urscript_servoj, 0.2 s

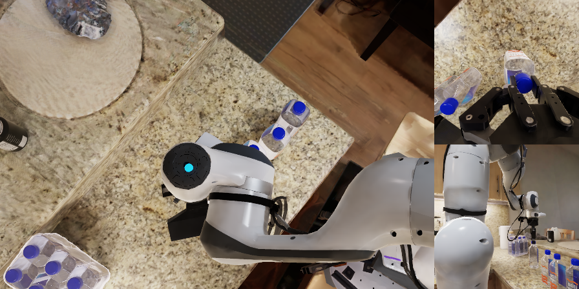R joints -16 2 37 -121 0 124 70, 517 195 198, 0 0 -100, 73 68 0, 29. Camera 425 246 1150, 11 -17 -98, -85 -53 0
servoj([-0.2802, 0.0376, 0.6432, -2.1143, -0.0077, 2.1680, 1.2221])
rq_move(170)

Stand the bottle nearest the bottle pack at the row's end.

servoj([-0.3090, -0.0263, 0.6346, -2.1777, 0.0432, 2.1778, 0.9725])
rq_move(255)
